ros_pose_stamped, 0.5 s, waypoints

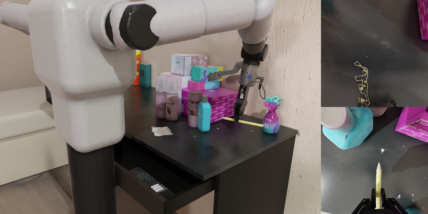R 523 -115 57, -4 12 -99, 96 29 0, 8. L 340 495 60, 40 2 -92, 7 -100 1, 59. Camera -311 -697 411, 60 74 -30, 78 -63 0
right_pose: {position: {x: 0.5233, y: -0.1148, z: 0.0569}, orientation: {x: -0.594, y: -0.802, z: -0.037, w: 0.050}}
right_gripper: {position: 0.0083}
left_pose: {position: {x: 0.3397, y: 0.4950, z: 0.0600}, orientation: {x: -0.978, y: -0.036, z: -0.206, w: 0.002}}
left_gripper: {position: 0.0591}

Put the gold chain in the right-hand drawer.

right_pose: {position: {x: 0.5230, y: -0.1146, z: 0.0568}, orientation: {x: -0.594, y: -0.802, z: -0.037, w: 0.050}}
right_gripper: {position: 0.0000}
left_pose: {position: {x: 0.3482, y: 0.5259, z: 0.0502}, orientation: {x: -0.976, y: -0.073, z: -0.207, w: 0.013}}
left_gripper: {position: 0.0598}
